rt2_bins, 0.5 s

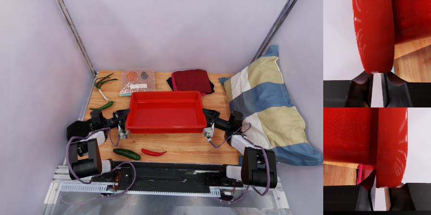R 333 -198 161, 49 85 -19, 19 10 98, 13. L 324 234 144, 51 -84 -17, -20 8 -98, 13. Camera -166 32 995, 53 1 -85, 3 -100 1

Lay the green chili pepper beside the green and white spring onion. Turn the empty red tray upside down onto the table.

0 128 130 149 143 201 121 255 131 130 150 111 199 131 255
